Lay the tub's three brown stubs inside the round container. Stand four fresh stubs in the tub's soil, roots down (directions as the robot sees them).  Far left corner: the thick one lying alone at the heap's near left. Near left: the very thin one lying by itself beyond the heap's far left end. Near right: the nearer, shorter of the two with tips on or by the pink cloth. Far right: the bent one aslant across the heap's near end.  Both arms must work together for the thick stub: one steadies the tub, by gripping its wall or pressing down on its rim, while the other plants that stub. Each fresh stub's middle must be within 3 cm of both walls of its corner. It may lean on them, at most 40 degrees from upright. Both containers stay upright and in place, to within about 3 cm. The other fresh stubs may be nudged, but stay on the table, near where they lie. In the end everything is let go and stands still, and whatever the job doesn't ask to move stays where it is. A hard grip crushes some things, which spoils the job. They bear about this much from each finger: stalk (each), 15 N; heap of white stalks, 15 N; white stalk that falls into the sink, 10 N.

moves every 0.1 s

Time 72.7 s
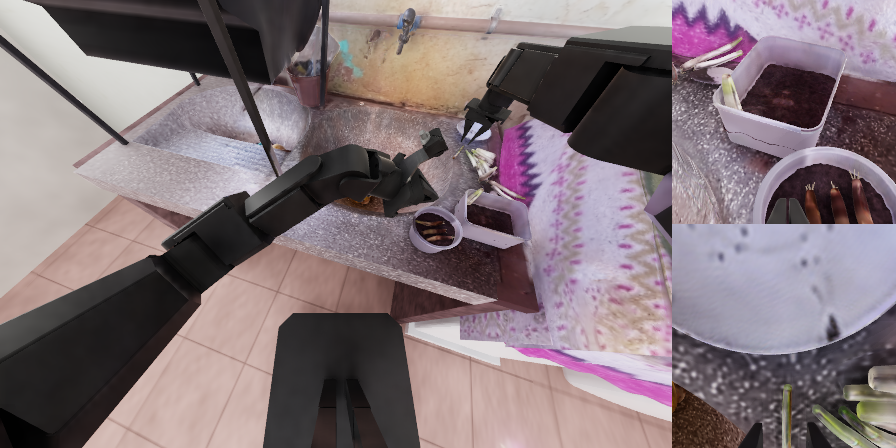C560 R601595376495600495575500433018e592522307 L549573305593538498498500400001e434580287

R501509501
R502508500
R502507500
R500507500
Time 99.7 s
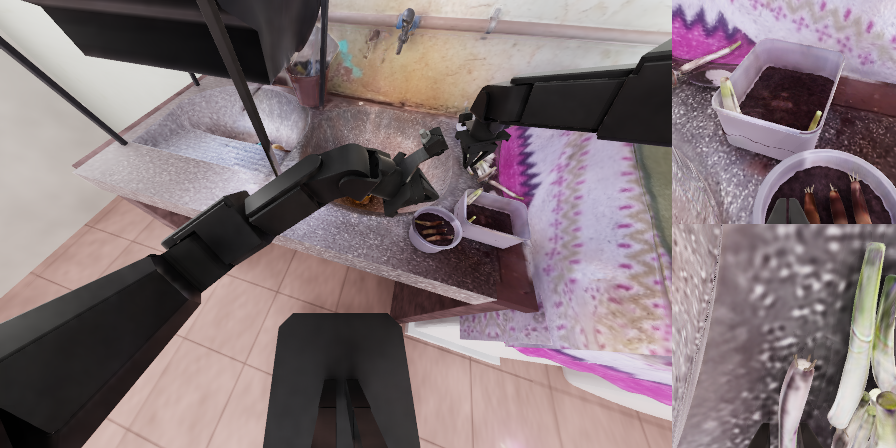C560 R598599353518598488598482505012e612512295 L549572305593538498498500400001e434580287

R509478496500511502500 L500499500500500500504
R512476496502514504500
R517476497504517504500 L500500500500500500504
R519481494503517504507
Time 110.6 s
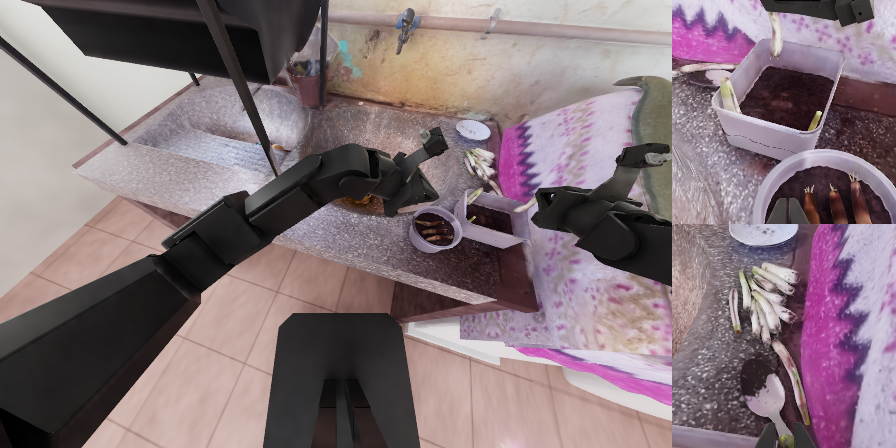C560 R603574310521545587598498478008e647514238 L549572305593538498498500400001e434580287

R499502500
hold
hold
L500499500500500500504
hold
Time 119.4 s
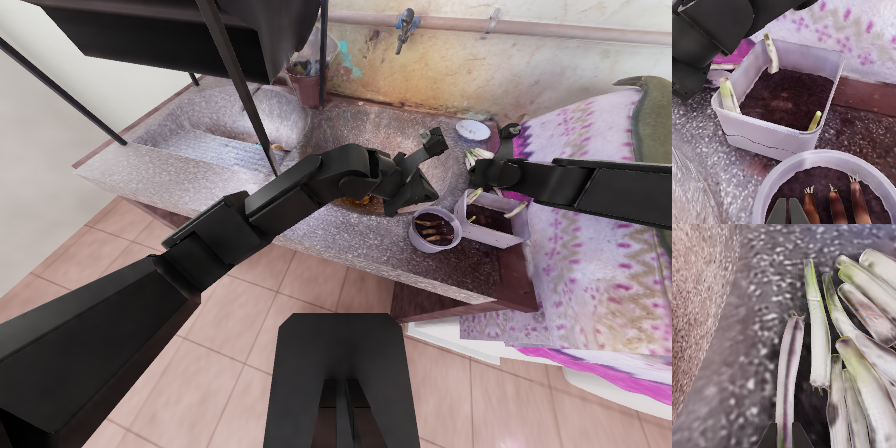C560 R598599350503566575600499496006e636524267 L549572305593538498498500400001e434580287

hold
hold
hold
R500495500
R500490500
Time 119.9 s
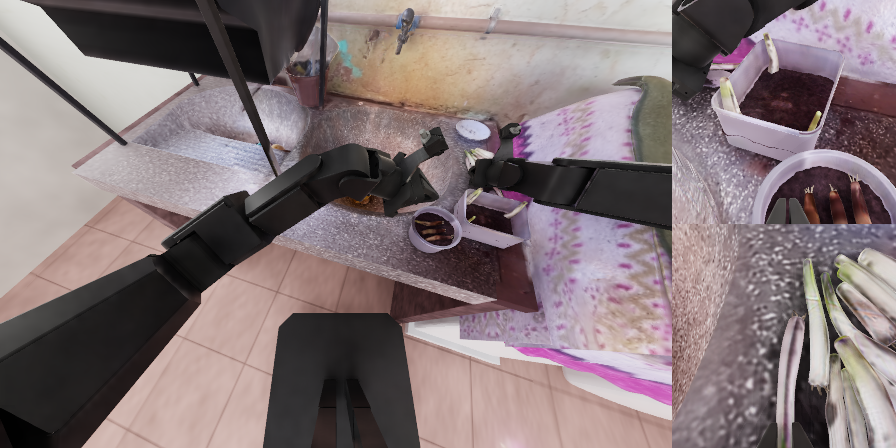C560 R599599350504566575600499496006e636523267 L549572305593538498498500400001e434580287

R500480500
R500472500
R498474501503499501500
R501482501503499501500
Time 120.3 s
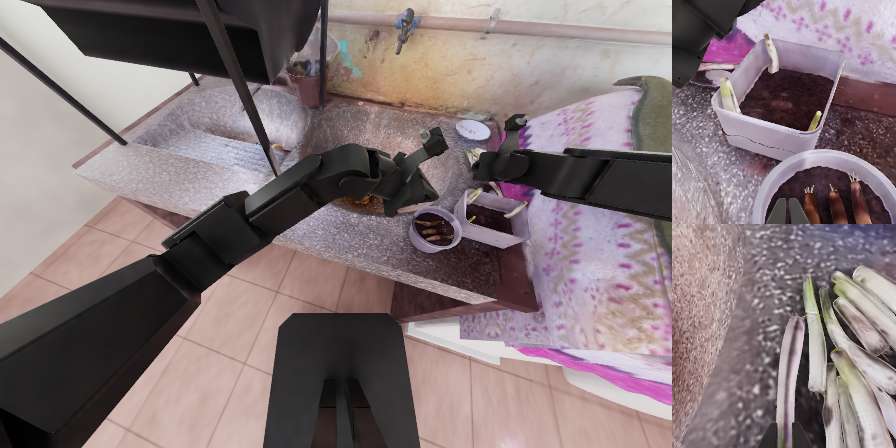C560 R598594350504568574600499495006e637521266 L549572305593538498498500400001e434580287

R501491499
R501491500
R501491501
R501491501
R500492501
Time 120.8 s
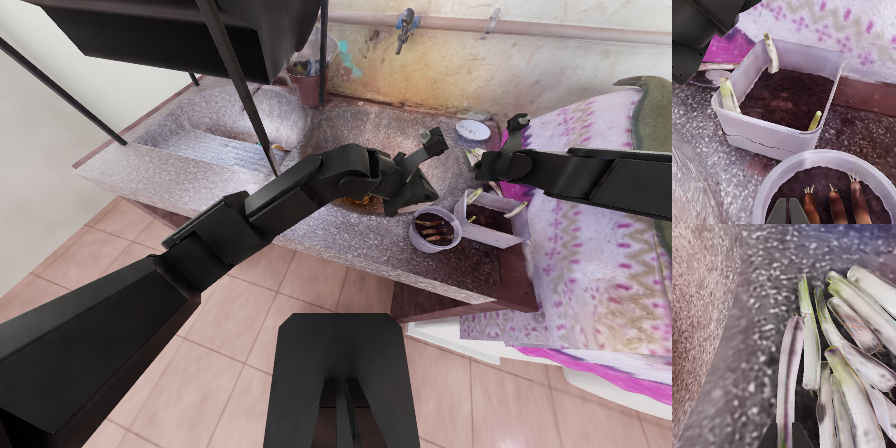C560 R599593349504567574600499495006e637521265 L549572305593538498498500400001e434580287

R499494501
R499497500
R501498500
hold
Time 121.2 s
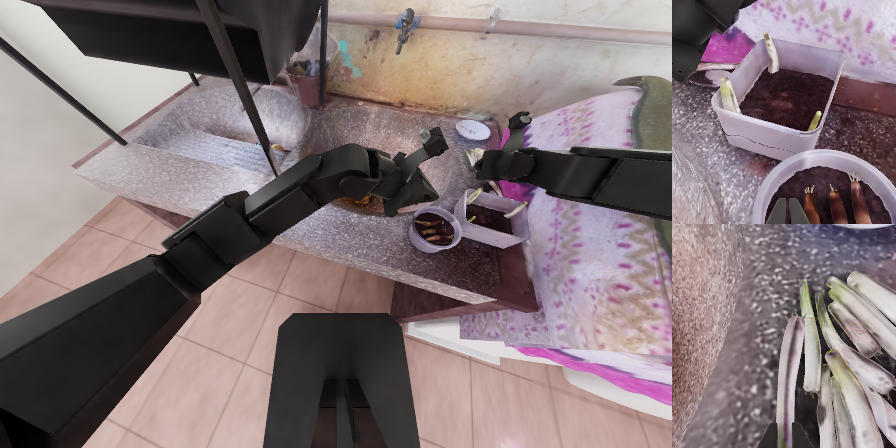C560 R599593349504567574600499496006e638520265 L549572305593538498498500400001e434580287

hold
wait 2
R499490496492501501500
R499481492484502502500
R498470491485502503500
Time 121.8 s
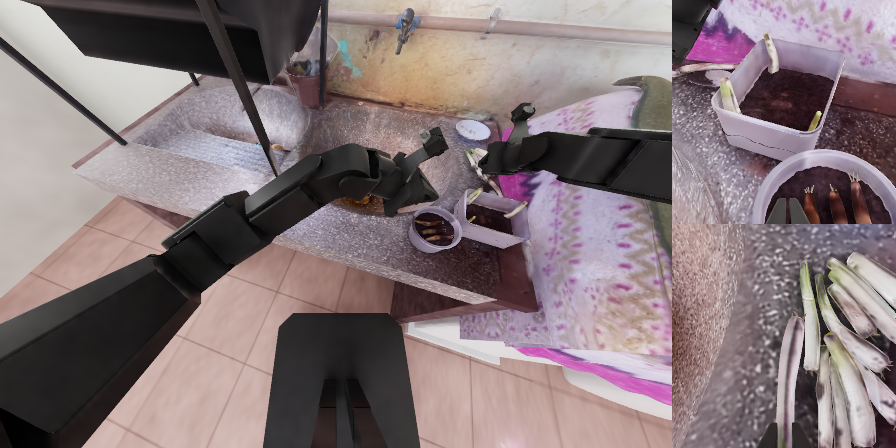C560 R598588347503578563600501495006e638516264 L549572305593538498498500400001e434580287

R499474486484502503500
R499480477482502504500
R499481474482502504500
R498481471483502503500
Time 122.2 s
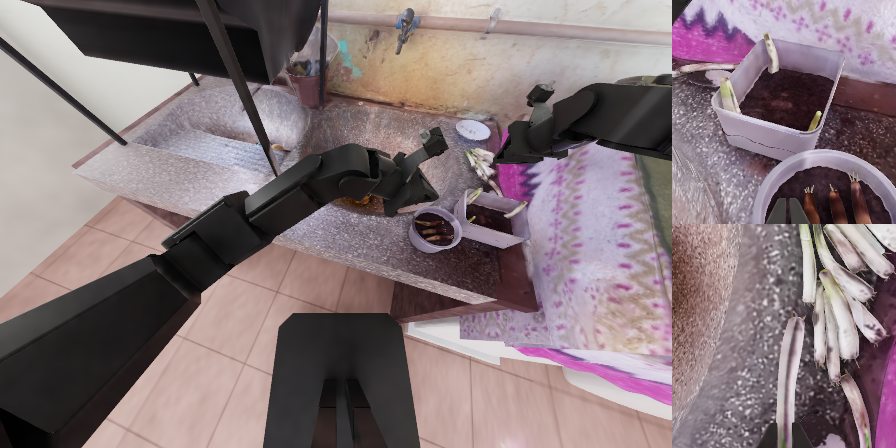C560 R598579337500592539600504491006e639509261 L549572305593538498498500400001e434580287

R498483469483502504500
R497491480490501503500e503498493
R500492480490502502500e504500492
R496492469484502504500
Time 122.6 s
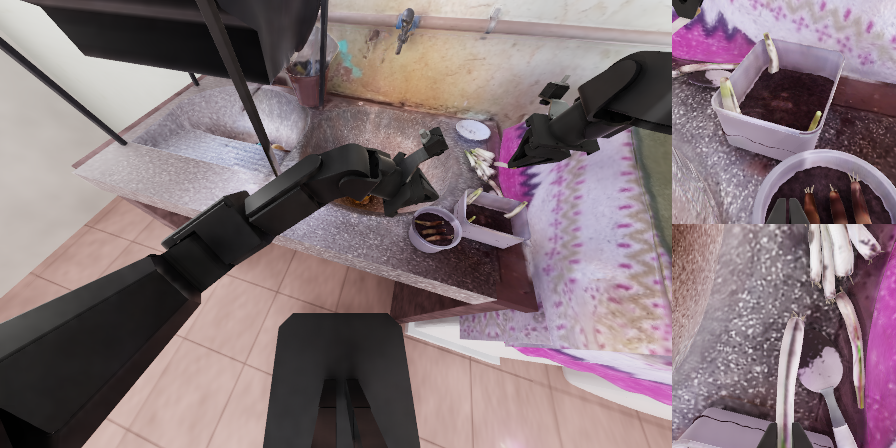C560 R597574326496598519599506488006e640506258 L549572305593538498498500400001e434580287

R497493477490501503500
R498490479490501503500
R498491469484502505500
R499494479490501503500
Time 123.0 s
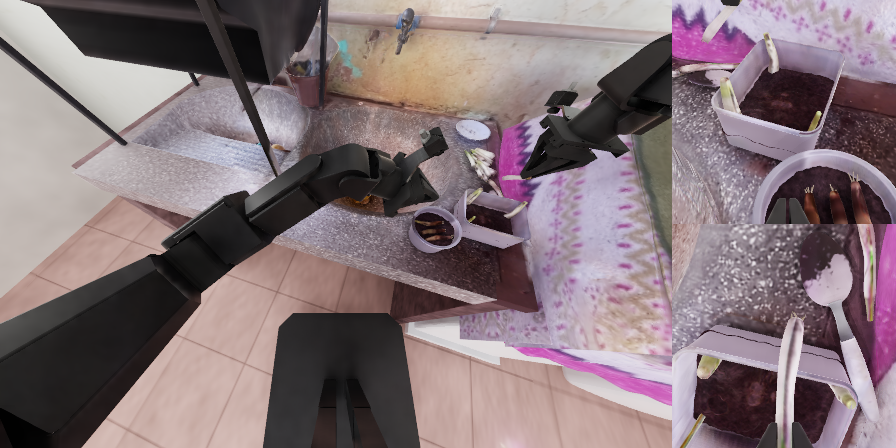C560 R596570316491600502598509485006e641505254 L549572305593538498498500400001e434580287

R500497477489502503500
R497497467483502505500
R498498466482502506500
R500500469483503506500
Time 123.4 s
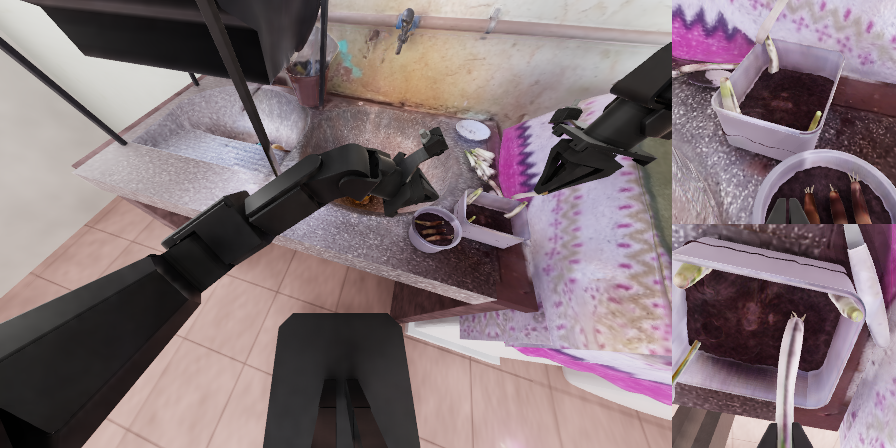C560 R595569303484597480597512481006e642504251 L549572305593538498498500400001e434580287

R500502482489502503500e499490498
R501504486490502503500e498489501
R502504485488501503500
R502507486488502503500
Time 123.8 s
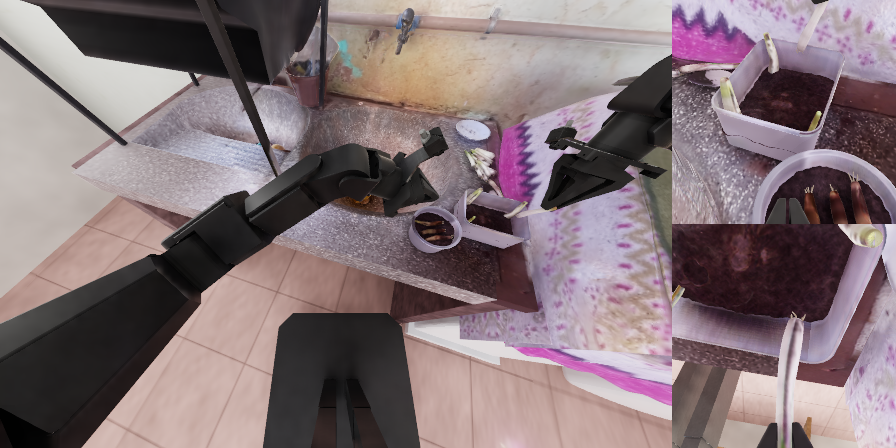C560 R594569296479591466597514478006e642501251 L549572305593538498498500400001e434580287

R503509492491503503500
R503510495493503502500
R504512494493503501500
R504511495493502501500
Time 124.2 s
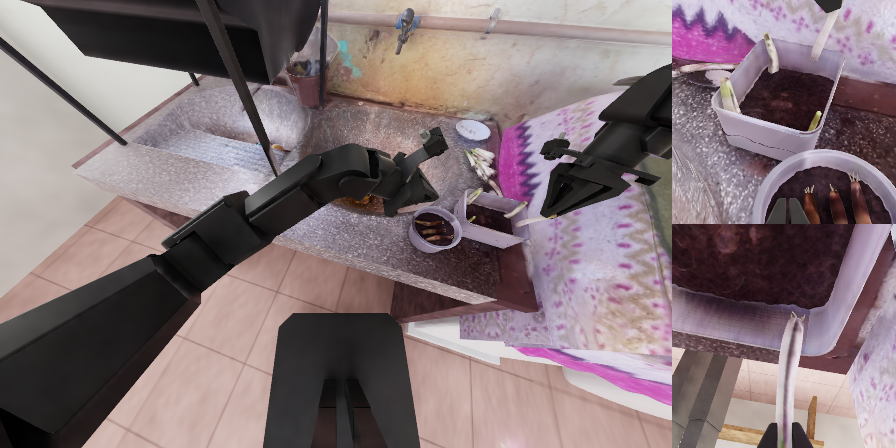C560 R594572293476588459596515477006e642502251 L549572305593538498498500400001e434580287

R503510495494502501500
R503509497495503501500
R502508498495502501500
R503508498496502500500
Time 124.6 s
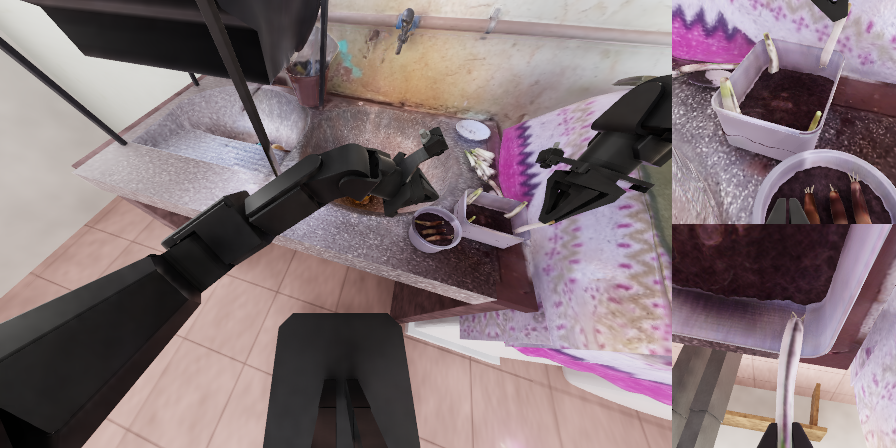C560 R595574291474586456596516475006e642502251 L549572305593538498498500400001e434580287

R502506499497502500500
R501504500497502500500
R501504500
R501504501
R502504500
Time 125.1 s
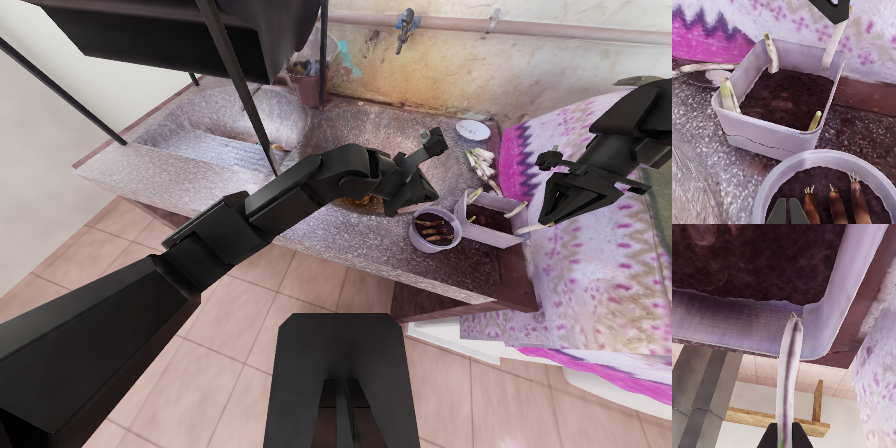C560 R595574291473585455595516474006e642502252 L549572305593538498498500400001e434580287

R502503501
hold
hold
hold
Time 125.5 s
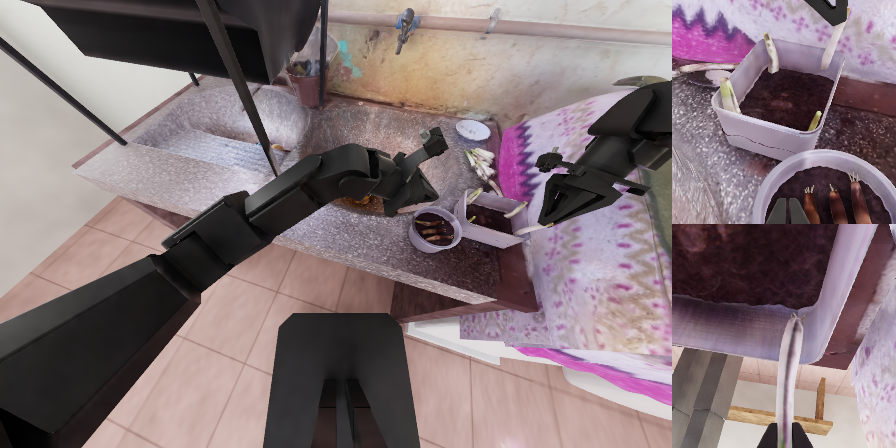C560 R595575291473585454595515473006e642502252 L549572305593538498498500400001e434580287

hold
hold
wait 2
R500502500499499502500
R501504500498499504500
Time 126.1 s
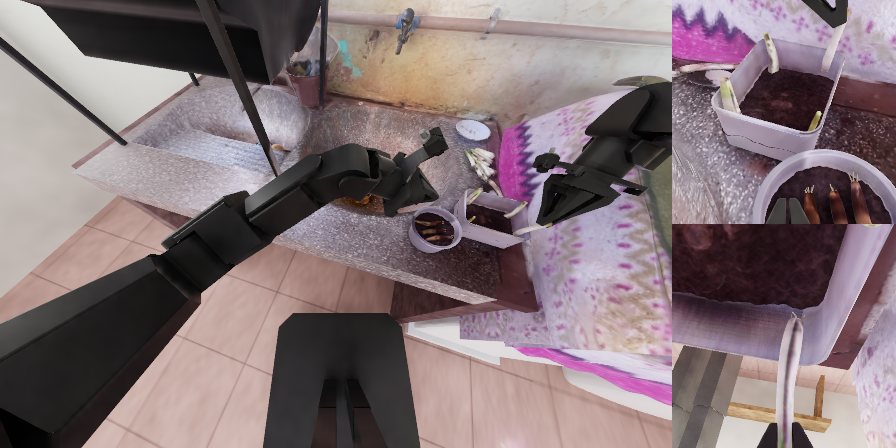C560 R595576291472583453595517474006e641502253 L549572305593538498498500400001e434580287

R503506501497499504500
R503506501497500505500
R502504502
R502502501
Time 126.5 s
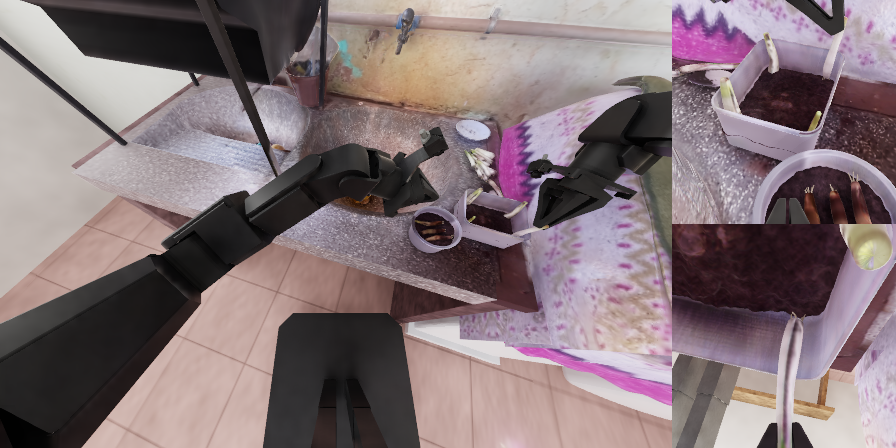C560 R596578291468580450594521473006e641503254 L549572305593538498498500400001e434580287

hold
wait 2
R501500501
R502501502
R502505502
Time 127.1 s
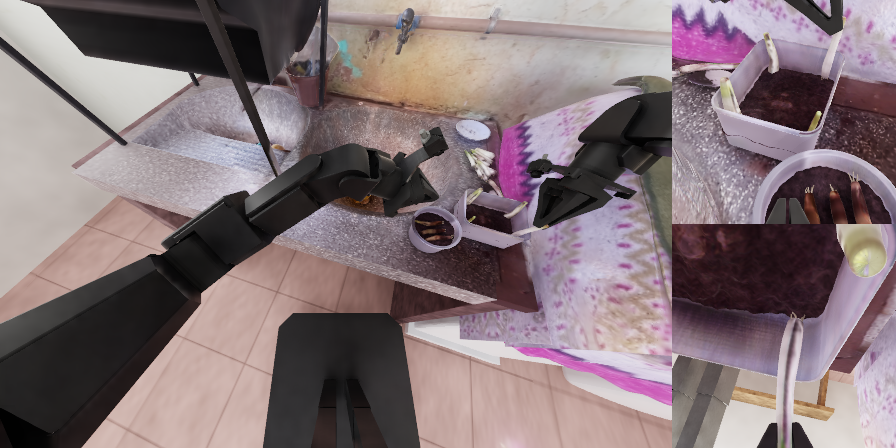C560 R596578292467580450594522473006e641503254 L549572305593538498498500400001e434580287

R501507501
R500505500
R500505501
R500506502
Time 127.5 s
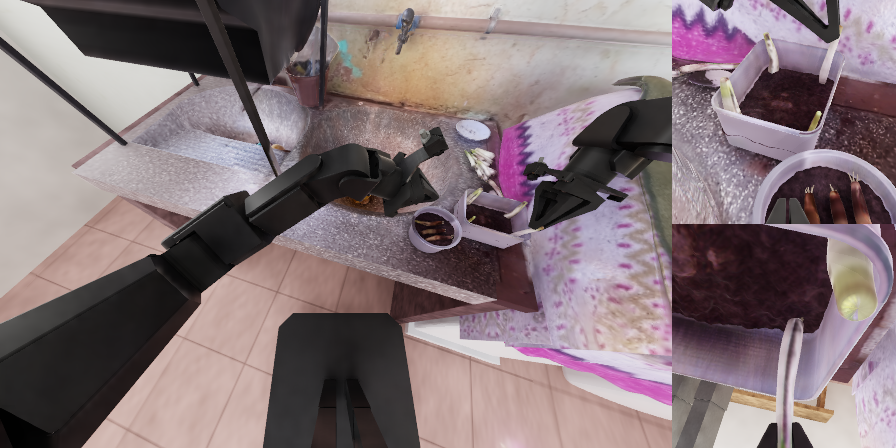C560 R596580292468580450594521473006e641504255 L549572305593538498498500400001e434580287

R500507501e501509502
R500505501e501509501
R500502502
R501498502
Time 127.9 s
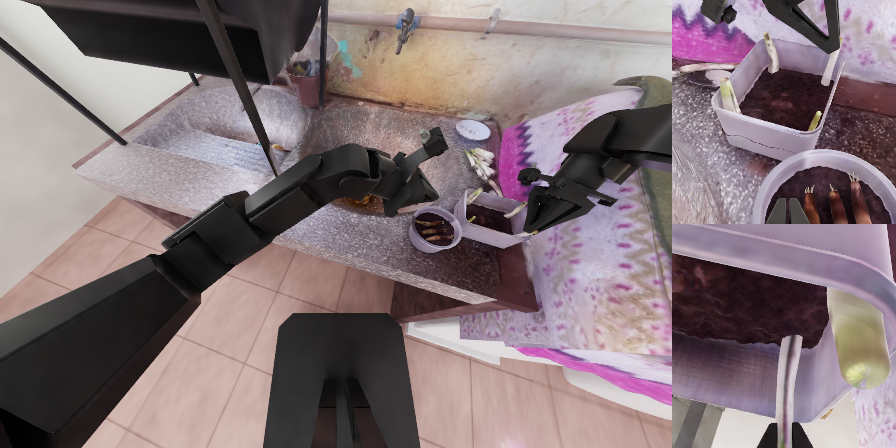C560 R596583292468579448594521474006e641506256 L549572305593538498498500400001e434580287

R501498502
R501498502
R501498501
hold
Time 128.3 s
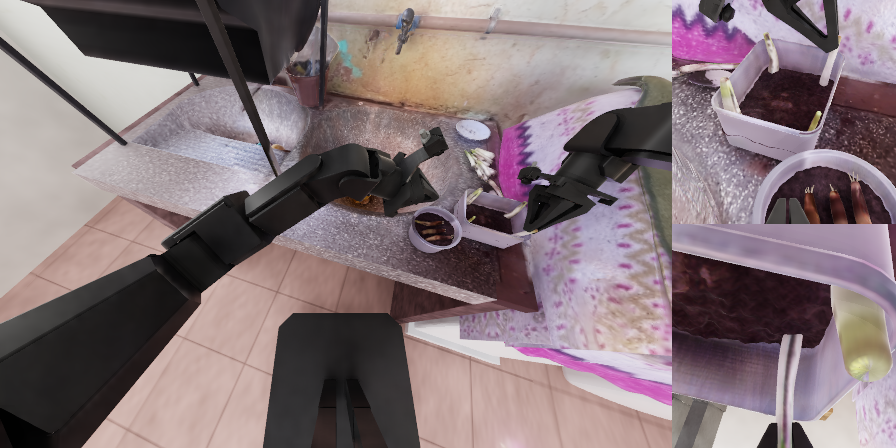C560 R596583292468580449594521474006e641506256 L549572305593538498498500400001e434580287

hold
hold
R500499500500500500514
R500499500500500500514
R500499500500500500509
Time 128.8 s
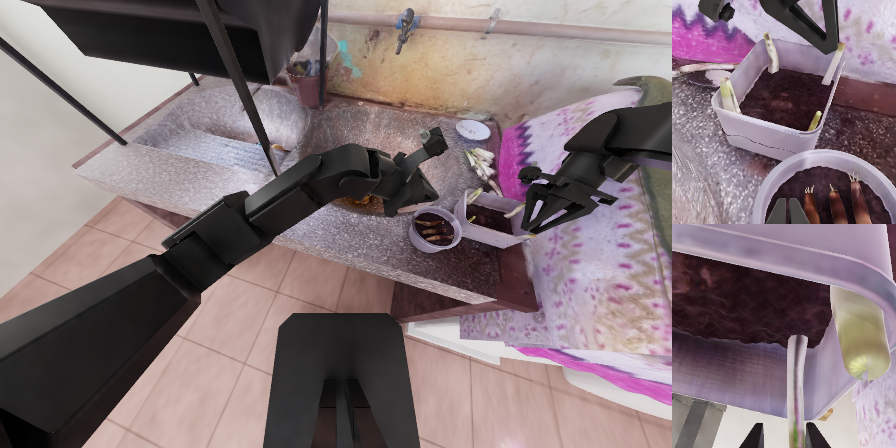C560 R596583292468580449594521474018e641506256 L549572305593538498498500400001e434580287

hold
hold
hold
R503493504
R505485507
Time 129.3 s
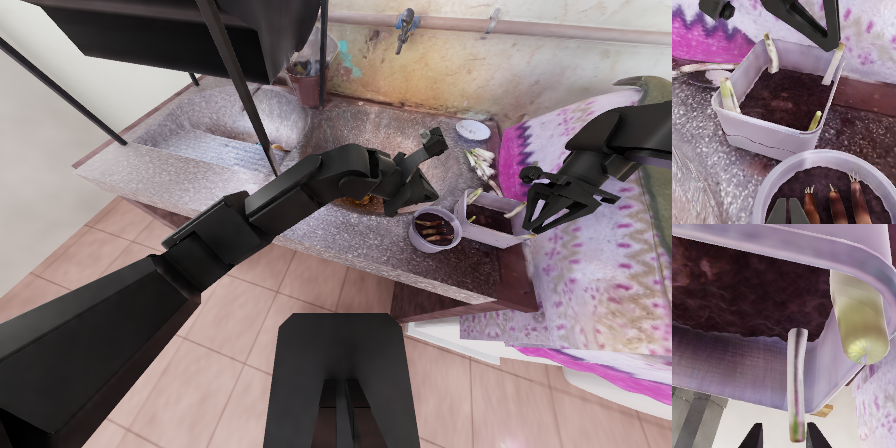C560 R596581292467579448594521473018e641505255 L549572305593538498498500400001e434580287

R507474512507501496500
R506467512512501492500
R501467508515500491500
R499471502515499491500
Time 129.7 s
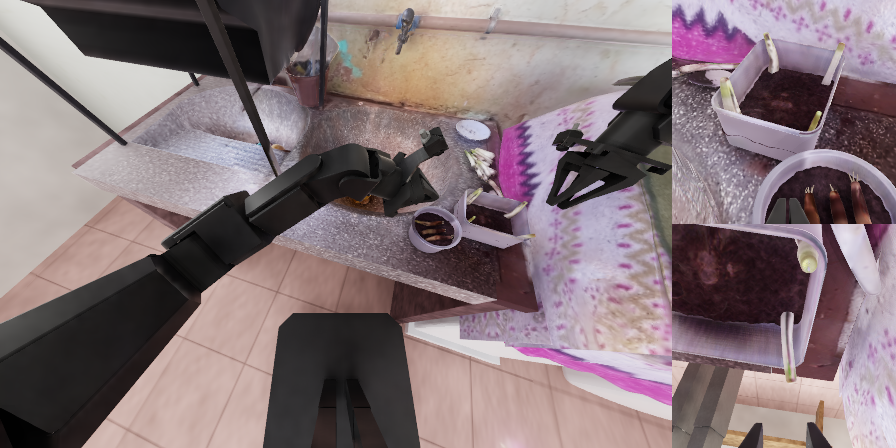C560 R600569298477590464595514472018e641498251 L549572305593538498498500400001e434580287

R498479497514499492500
R497484498515499491500
R495491496509498496500
R493496495502497500500
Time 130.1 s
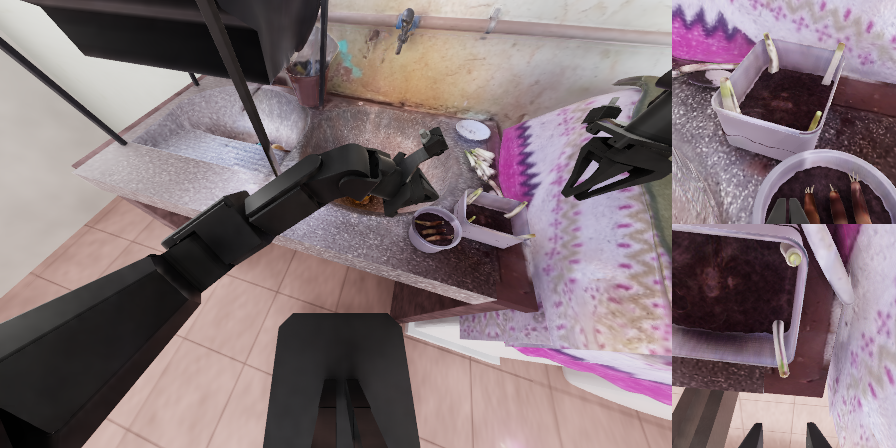C560 R601564299486597479596508473018e642497245 L549572305593538498498500400001e434580287

R496499497
R497499497
R497499497
R496499497
R497499498
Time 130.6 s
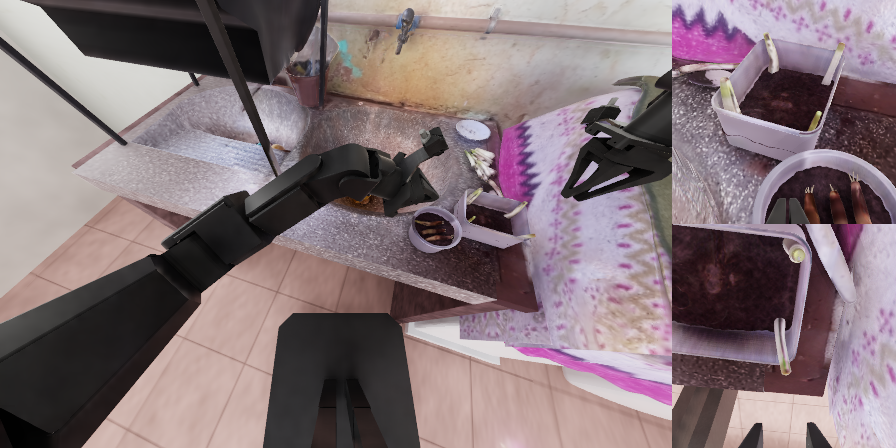C560 R600564298486597479596508474018e642497245 L549572305593538498498500400001e434580287

R498499498
hold
hold
hold
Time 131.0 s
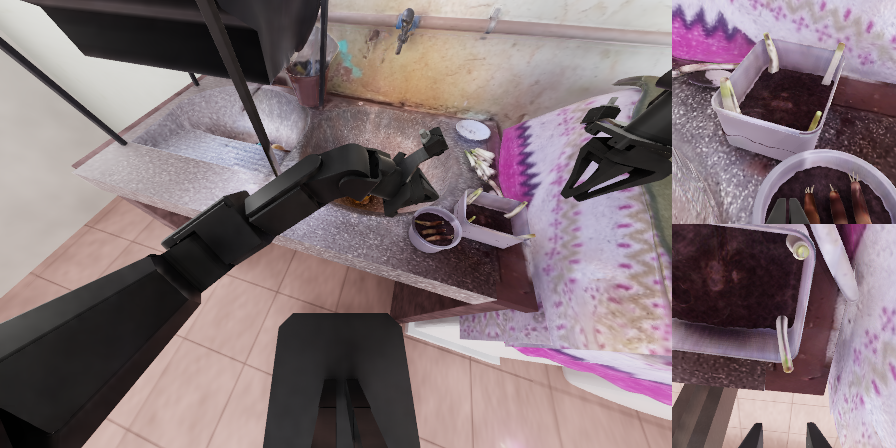C560 R600564298486597479596508475018e642497245 L549572305593538498498500400001e434580287

hold
hold
hold
hold
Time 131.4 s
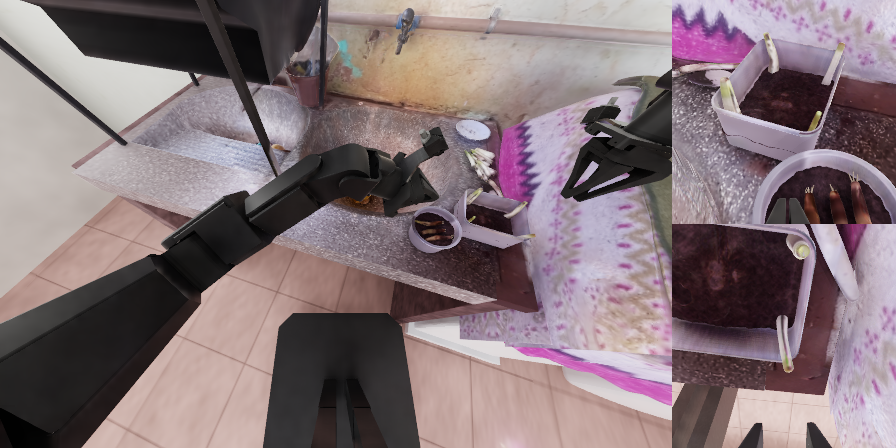C560 R600564298486597479596508475018e642497245 L549572305593538498498500400001e434580287

hold
hold
hold
hold
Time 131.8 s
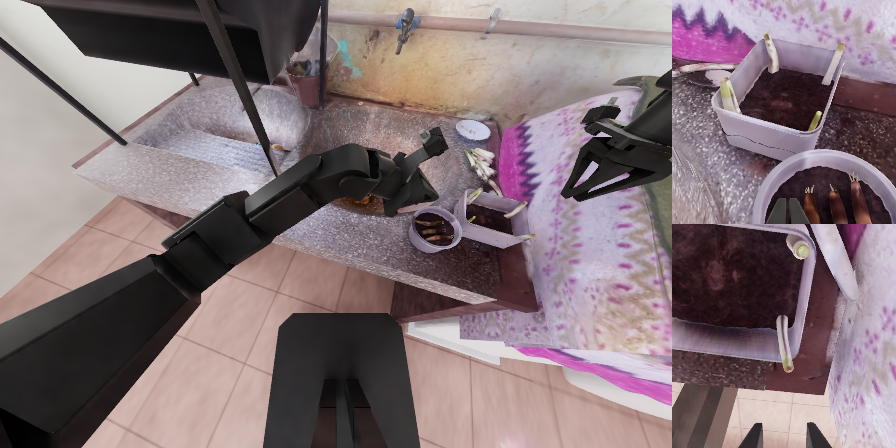C560 R600564298486597479596508475018e642497245 L549572305593538498498500400001e434580287

hold
hold
hold
hold
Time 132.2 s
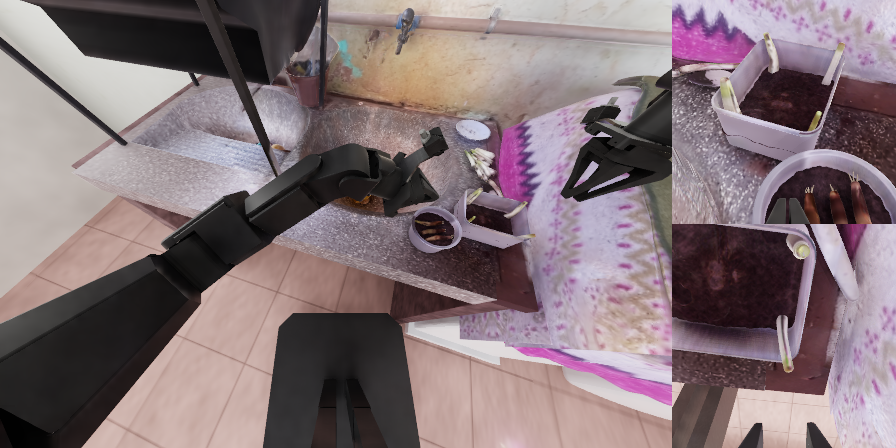C560 R600564298486597479596508475018e642497245 L549572305593538498498500400001e434580287

done
